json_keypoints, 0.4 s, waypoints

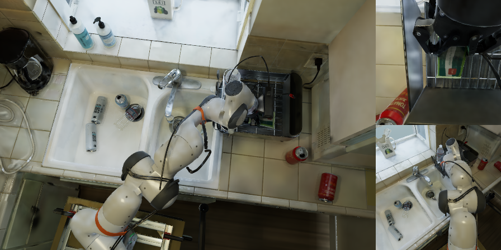R 644 -549 61, 5 -49 -87, 100 9 0, 65. Camera 175 -305 1289, 29 6 -96, 21 -98 0
{"arm": {"points": [638.9, -489.9, 164.9, 602.3, -553.0, 60.7, 686.5, -545.3, 60.7]}}

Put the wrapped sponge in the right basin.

{"arm": {"points": [636.7, -488.8, 162.9, 622.3, -551.5, 59.9, 659.4, -548.8, 59.8]}}
